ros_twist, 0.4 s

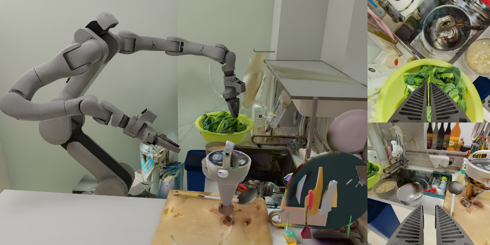R 357 -205 210, 82 22 -53, 26 -97 0, 29. L 633 340 181, 19 -1 -98, -72 -69 -13, 5. Camera 519 -1485 796, -10 93 -34, 99 10 0

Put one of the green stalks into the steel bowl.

right_twist: {linear: {x: 0.000, y: 0.000, z: 0.000}, angular: {x: 0.00, y: 0.00, z: 0.00}}
right_gripper: {position: 0.030}
left_twist: {linear: {x: -0.003, y: -0.007, z: 0.044}, angular: {x: 0.00, y: 0.01, z: 0.00}}
left_gripper: {position: 0.002}
